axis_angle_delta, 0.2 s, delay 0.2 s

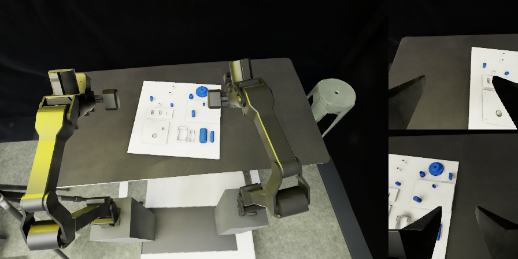R 337 -214 222, 59 1 -81, 0 -100 -1, 43. L 352 246 265, 75 -1 -66, -2 -100 -1, 86. Camera -115 -49 865, 47 -3 -88, -8 -100 0

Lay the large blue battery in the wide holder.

right position: -0.6 1.5 -1.9; rotation: 0.01 0.96 -0.26 5.1; gripper: 4.4
